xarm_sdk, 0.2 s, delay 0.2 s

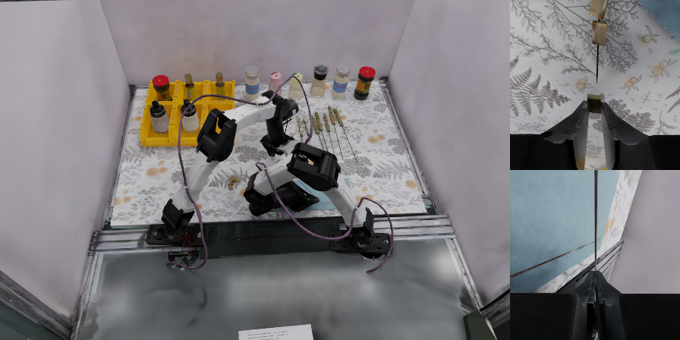R 139 -154 46, 53 -73 -43, 27 -34 90, 1. L 323 -8 59, -17 -16 -97, -69 73 0, 13. Camera -593 17 1155, 61 3 -79, 4 -100 0
right.set_servo_cartesian([138.5, -154.3, 46.2, 115.5, 0.9, 36.5])
right.set_gripper_position(9)
left.set_servo_cartesian([323.0, -8.4, 59.3, -179.9, -13.3, -136.7])
left.set_gripper_position(124)

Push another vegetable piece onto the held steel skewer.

right.set_servo_cartesian([138.5, -154.5, 46.0, 115.5, 0.9, 36.4])
right.set_gripper_position(0)
left.set_servo_cartesian([315.7, -14.2, 58.7, -180.2, -13.5, -137.6])
left.set_gripper_position(104)
